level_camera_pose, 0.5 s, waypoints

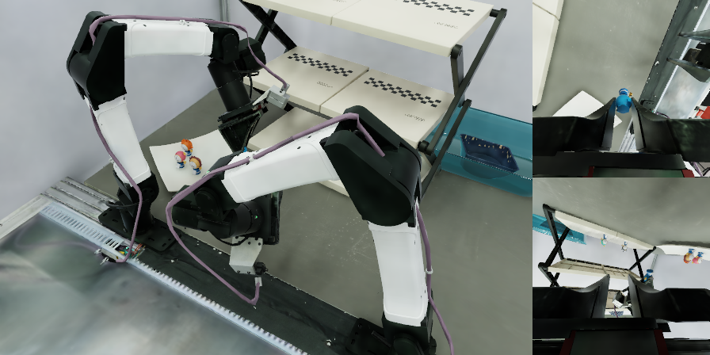R 8 560 593, 39 62 68, -92 25 31, 38. L -53 544 731, 40 83 -38, -18 -34 -92, 29. Camera 700, 0 65 76, 100 0 0
R502640398539562568408525531038 L487636433540583462482466408029

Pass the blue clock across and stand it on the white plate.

R503638393540562567409524533037 L474643452542589485495486401012
